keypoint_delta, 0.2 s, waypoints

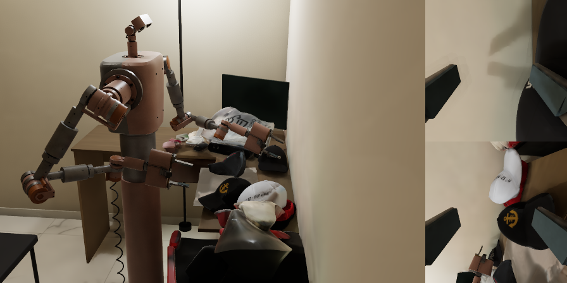R -98 711 1563, 98 17 -13, -19 98 -11, 78. L 320 763 1988, 88 34 -34, -32 94 13, 78. Camera 873, 0 34 94, 100 0 0

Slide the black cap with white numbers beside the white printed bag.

R500500502501496501500504500 L502501512497505502502497502
